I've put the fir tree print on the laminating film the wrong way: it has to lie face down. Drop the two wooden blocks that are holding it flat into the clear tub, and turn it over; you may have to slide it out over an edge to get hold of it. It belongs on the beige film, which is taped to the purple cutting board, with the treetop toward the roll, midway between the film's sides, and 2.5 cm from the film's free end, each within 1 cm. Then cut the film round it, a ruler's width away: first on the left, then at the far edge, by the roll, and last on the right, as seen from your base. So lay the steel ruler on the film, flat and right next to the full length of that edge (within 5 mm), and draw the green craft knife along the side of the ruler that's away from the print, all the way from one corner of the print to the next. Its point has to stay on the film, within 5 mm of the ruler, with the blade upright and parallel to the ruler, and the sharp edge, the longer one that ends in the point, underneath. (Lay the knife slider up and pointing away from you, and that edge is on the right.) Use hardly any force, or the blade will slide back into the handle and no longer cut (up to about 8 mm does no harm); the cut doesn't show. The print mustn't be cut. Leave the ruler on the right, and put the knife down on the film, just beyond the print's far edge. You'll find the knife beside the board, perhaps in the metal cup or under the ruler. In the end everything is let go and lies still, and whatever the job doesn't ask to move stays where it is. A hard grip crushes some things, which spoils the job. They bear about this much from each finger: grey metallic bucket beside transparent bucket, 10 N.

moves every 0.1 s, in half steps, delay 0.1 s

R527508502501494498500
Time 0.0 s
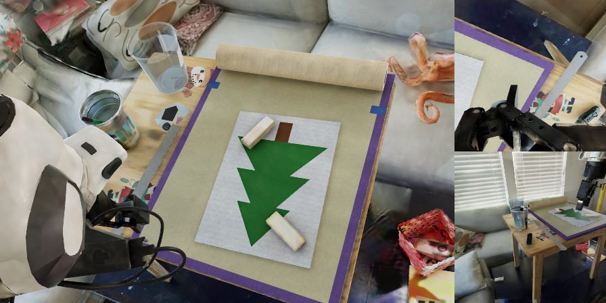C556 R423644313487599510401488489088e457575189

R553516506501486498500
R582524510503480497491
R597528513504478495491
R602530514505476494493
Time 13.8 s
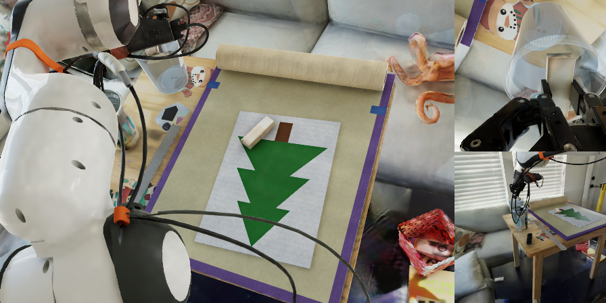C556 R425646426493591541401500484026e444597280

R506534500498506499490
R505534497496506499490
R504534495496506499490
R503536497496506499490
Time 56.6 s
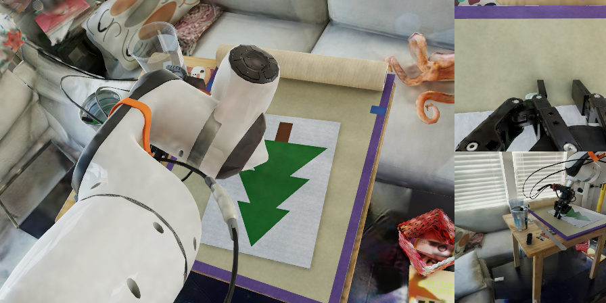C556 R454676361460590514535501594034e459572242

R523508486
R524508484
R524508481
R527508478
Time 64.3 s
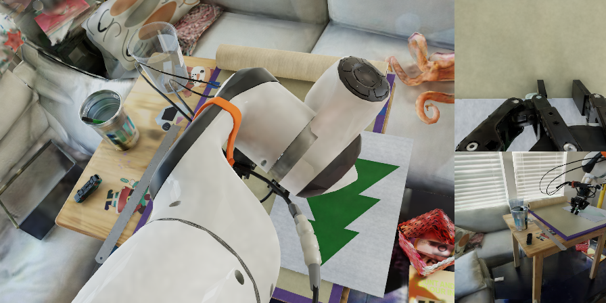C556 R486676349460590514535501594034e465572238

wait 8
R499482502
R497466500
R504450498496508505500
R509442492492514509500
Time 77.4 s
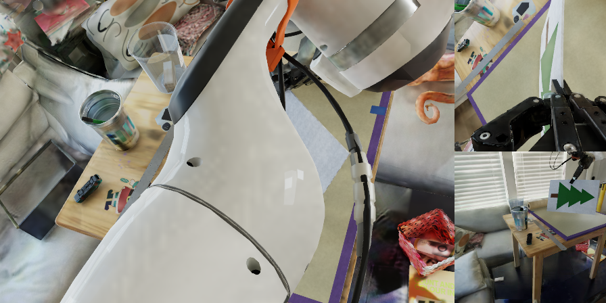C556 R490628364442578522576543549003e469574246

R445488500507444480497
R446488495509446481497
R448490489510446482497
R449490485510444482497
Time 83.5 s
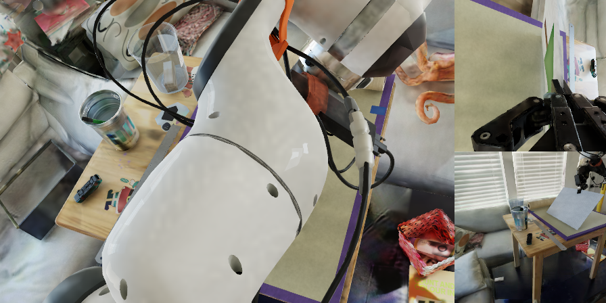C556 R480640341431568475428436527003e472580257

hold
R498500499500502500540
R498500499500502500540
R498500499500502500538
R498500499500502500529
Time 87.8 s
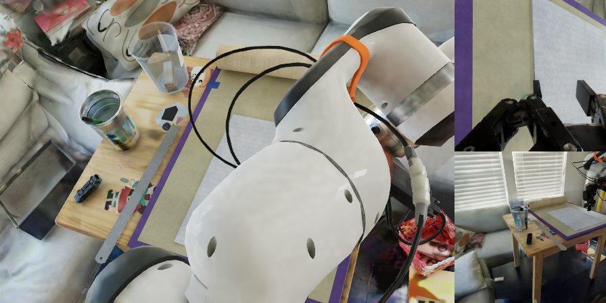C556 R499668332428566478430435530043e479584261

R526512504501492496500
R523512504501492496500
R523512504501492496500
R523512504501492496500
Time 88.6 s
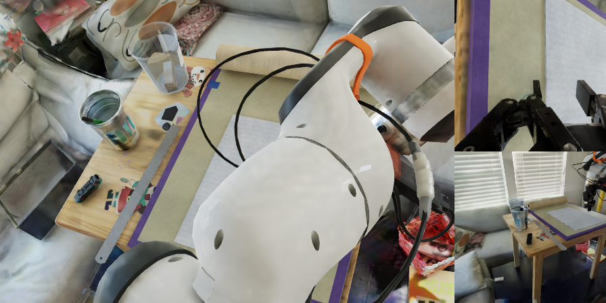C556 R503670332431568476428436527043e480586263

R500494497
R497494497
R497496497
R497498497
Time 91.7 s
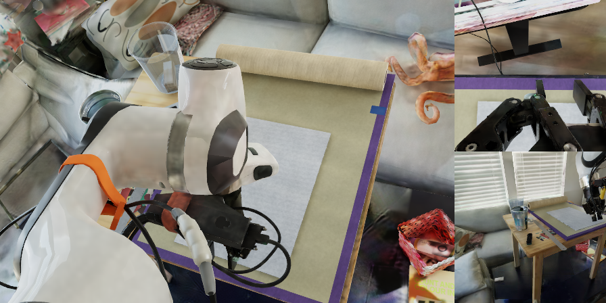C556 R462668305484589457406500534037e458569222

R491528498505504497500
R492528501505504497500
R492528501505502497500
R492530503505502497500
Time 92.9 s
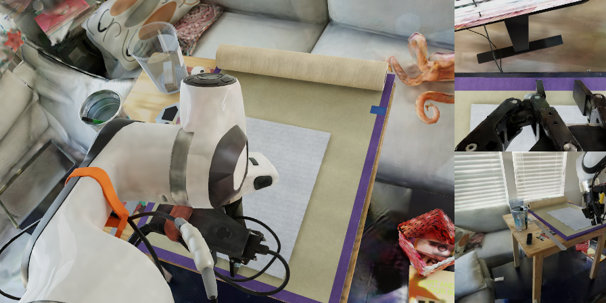C556 R462673305485590459406500535037e458569222

hold
hold
R501496498
hold
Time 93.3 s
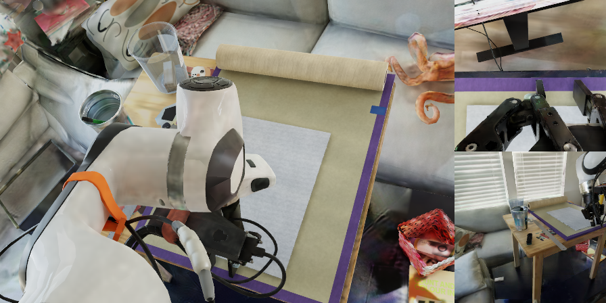C556 R461674305486590460406501535037e458569222

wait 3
R500504500
R500506500
R500510500
R502512501
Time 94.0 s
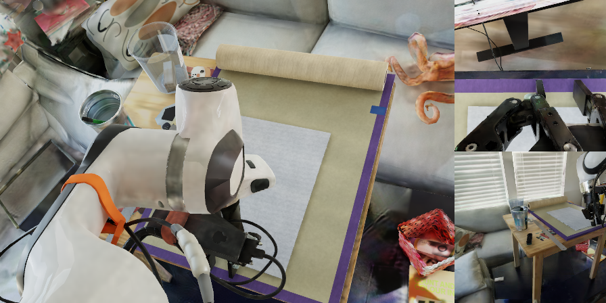C556 R461674305486591460406501535037e458569221

R500512503
R500512503
R500512503
R502514504
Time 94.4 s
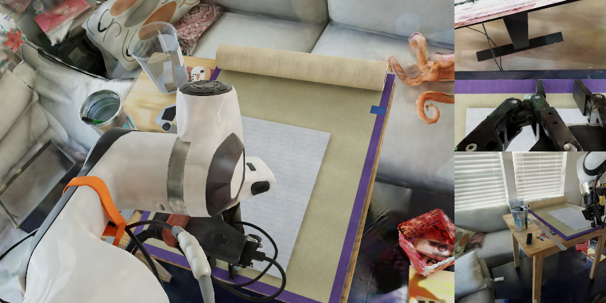C556 R461675304486591461407501535037e458569221

R502514504
R502514504
R502514504
R500500500
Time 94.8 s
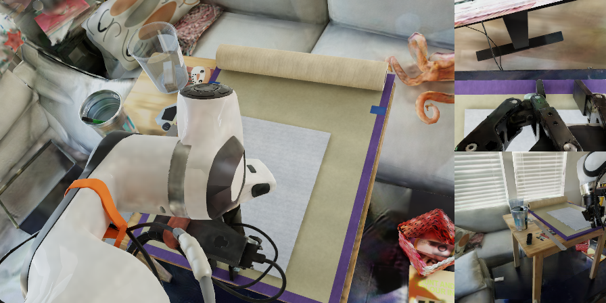C556 R461676304486591461407501536037e458569221

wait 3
R500502503
R502504504
R503504508
R505506512
R506506518
R509506523
R510506528
R511506530
R511504530
R512504529
R510502525
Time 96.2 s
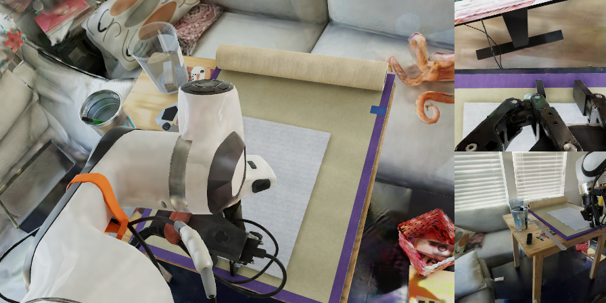C556 R461676306486591461407501536037e458569223

R510500522
R510500519
R510500516
R509500514
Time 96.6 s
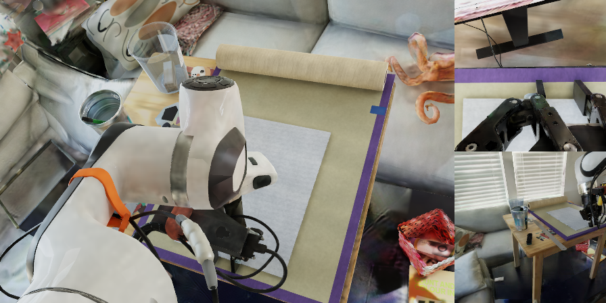C556 R462676308486591461407501536037e458569224

R508500512
R508500512
R506500511
R505500507
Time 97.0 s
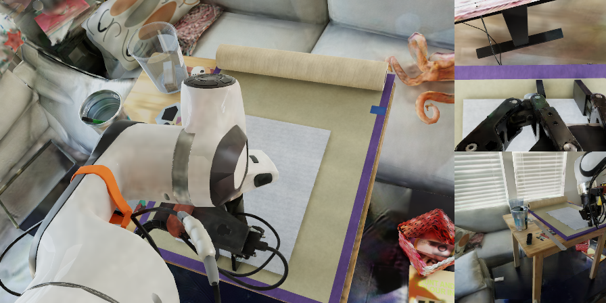C556 R462676309486591461407501536037e458569225

R503500503
hold
hold
R500500494
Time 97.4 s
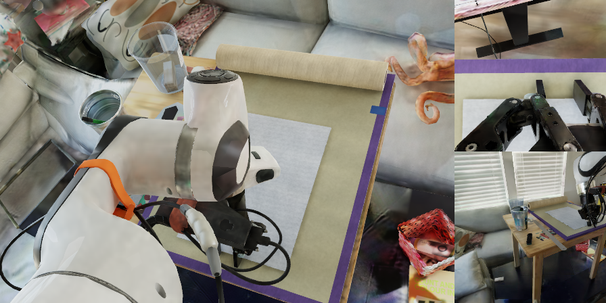C556 R463676310486591461407501536037e458569227

R500500494
R500500494
R498486490
R496472486
R479452490504500498500
R461434496508500497500
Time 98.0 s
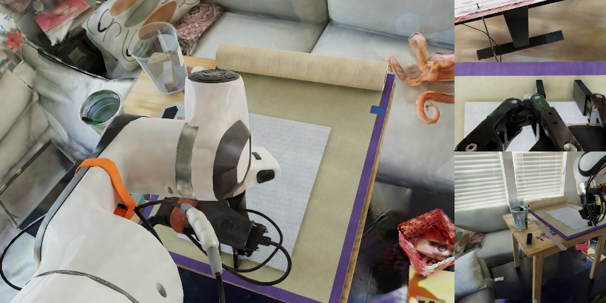C556 R463675309485590459406501535037e458569226

R433438500515502495500
R408448502519504493500
R400464503519506493500
R391480501521506494500
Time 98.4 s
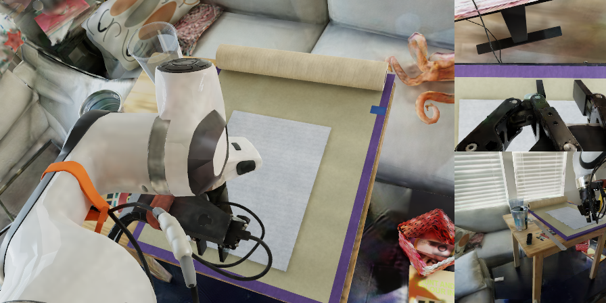C556 R455667310489593464406502534037e457569221

R390494505522508496500
R388502506524508494500
R415502503518508497500
R415502503520510499500
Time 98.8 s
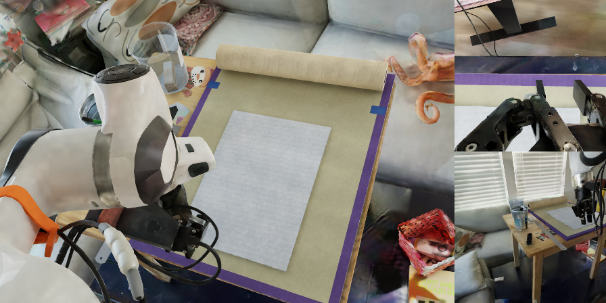C556 R441666312493595471406504534037e455569217

R411500505523510498500
R398500507524510497500
R416500502520508499500
R415500500520508499500
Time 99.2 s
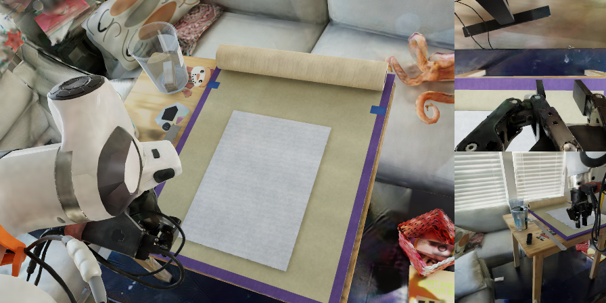C556 R430667314496597478406504535037e454569215

R412500503523510498500
R400500506524510497500
R419498501520508499500
R416500499518508500505
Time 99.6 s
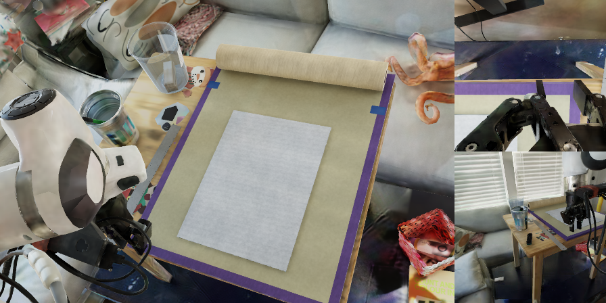C556 R418667315499599486407504536037e452569214

R418500503520508499505
R418502506521508500500
R429504502518508500500
R442512503514508499500
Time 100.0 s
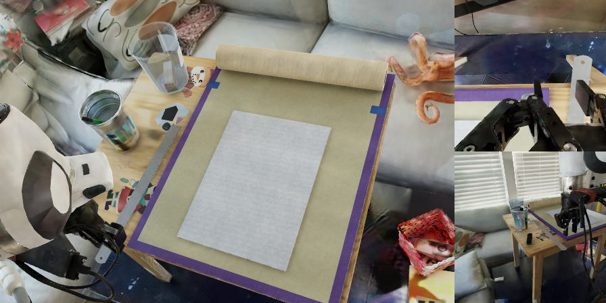C556 R409667316500600492407503537042e451569214

R454518505513506501500
R461522506511506499500
R465522504511506499500
R472518502510506498500
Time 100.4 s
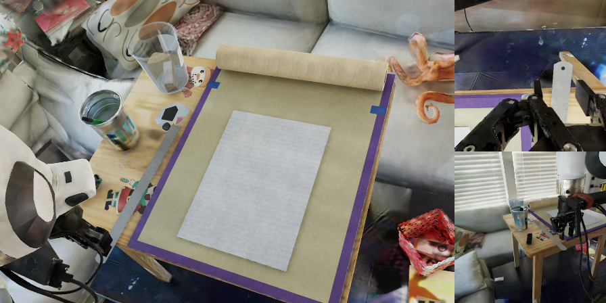C556 R402669317500600496407502538042e450569215

R480518501508506499500
R486518501508504499500
R489520501508504499500
R490522499508504499500
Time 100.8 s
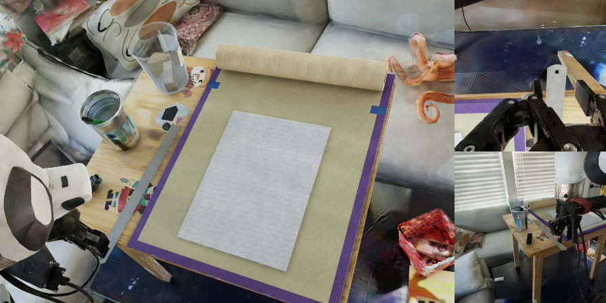C556 R401671317501600496408502538042e450569216

R490520499507504501500
R490514499507504501500
R490508499507504501500
R490504499507504501500
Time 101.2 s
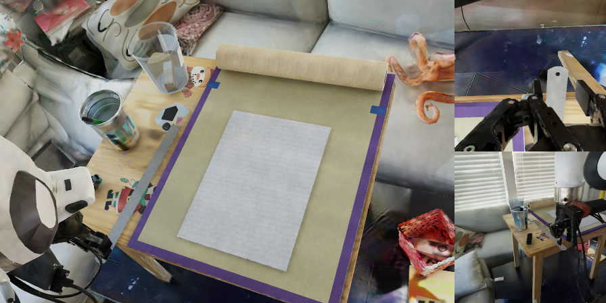C556 R400673317501600497408502538042e449569217

R491502498507504501500
R491502498507504501500
R493502496506504500500
R498500496
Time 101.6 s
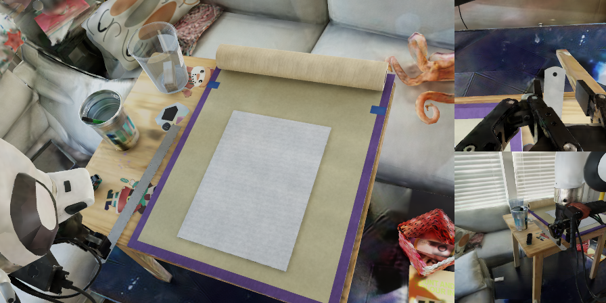C556 R399674318500600498408501539042e449569217

R501496496
R504496498
R504496498
R503498500
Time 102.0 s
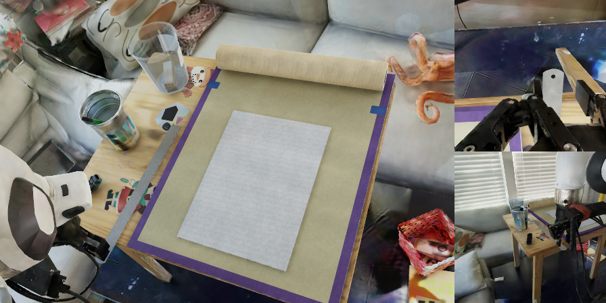C556 R399674317500600500408500540042e450569216

hold
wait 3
R500506500
R500512500
R500520500
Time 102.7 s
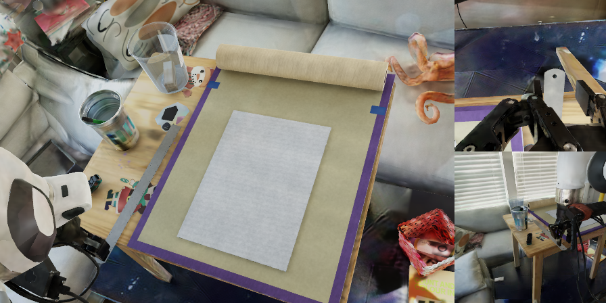C556 R399674317501600500408501540042e450569215

R500524500
R499522502
R497522503
R495522503
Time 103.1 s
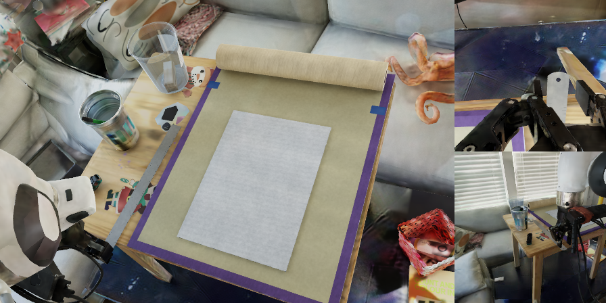C556 R400677316501600500408500540042e450569215

R495520503
R495518503
R496518505
R496516505
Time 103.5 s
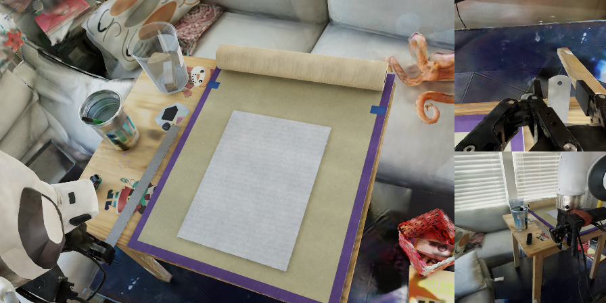C556 R400679316501600500408500540042e449569216

R496516505
R496512505
R496510505
R495506503
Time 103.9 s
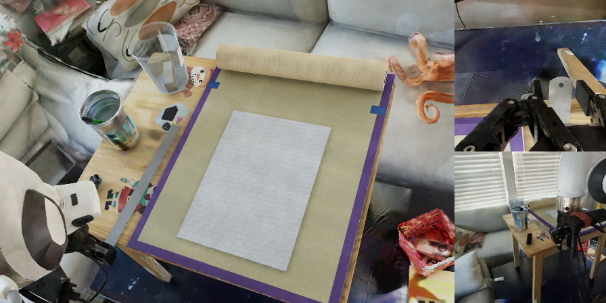C556 R400680316501600500408500540042e449569217

R495506503
R495506503
R496506505
R496504505
R496504505
R496500505
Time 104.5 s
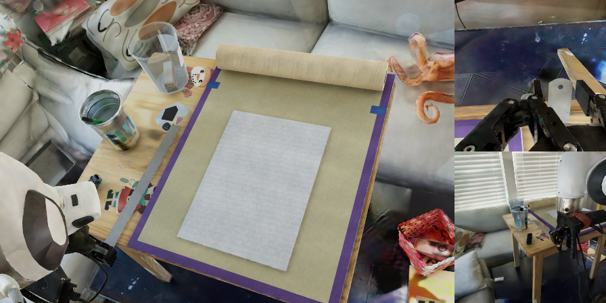C556 R400681316501600500408501540042e449569217

R499498504
R499496504
R499496504
R500496503
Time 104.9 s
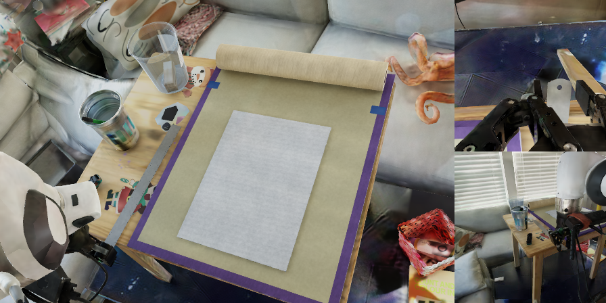C556 R399681317500600500408500540042e449569218

hold
hold
hold
hold
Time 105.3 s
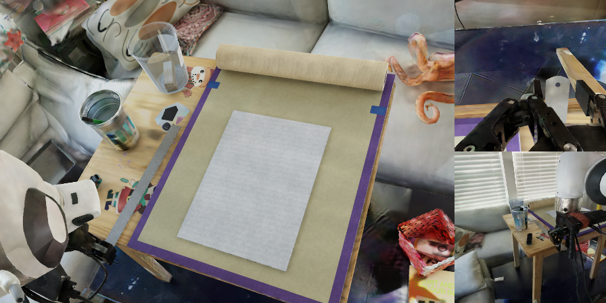C556 R399681317500600500408500540042e449569218

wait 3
R501500498498498499460
R501500498498498499460
R500500497498500499461
R500500497500500500471
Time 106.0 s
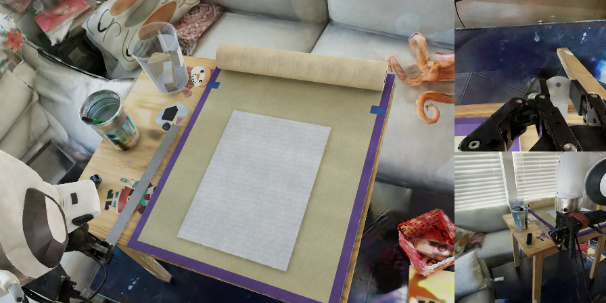C556 R399681317501600500408501540025e449569218

R501500498500500500474
R501500498500500500474
R501500498500500500474
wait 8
R501480498
R501462498
R507438501504500498490
R513418503506500500490
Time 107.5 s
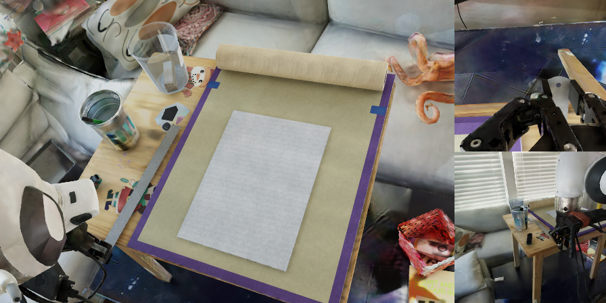C556 R399679317501600499408501540025e449569217

R540424506506498500490
R567438508506496500490
R567460508504496501490
R578478507503496500490
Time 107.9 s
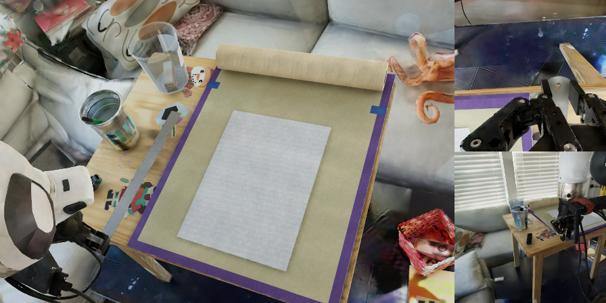C556 R404669318502600501408501540025e450569212

R585492505503494500490
R594500505503492500490
R575500502502494501490
R575502502502494501490
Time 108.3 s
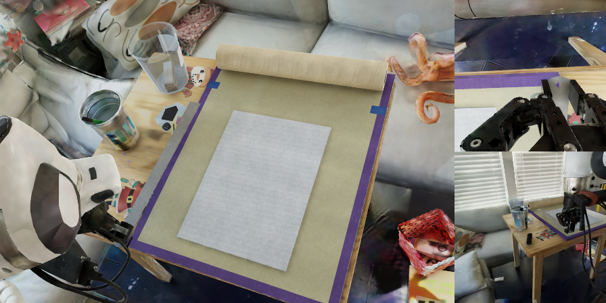C556 R418668320502600501408502539025e452570209

R571504501504494501490
R570504502503494500490
R558504500504494501490
R544512501503494503490
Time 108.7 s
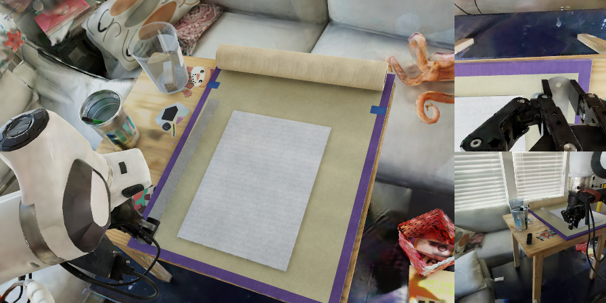C556 R428668321502600500408502538025e453570208

R531518501503494503490
R524522503504494501490
R519522506504494501490
R512516508506496502490
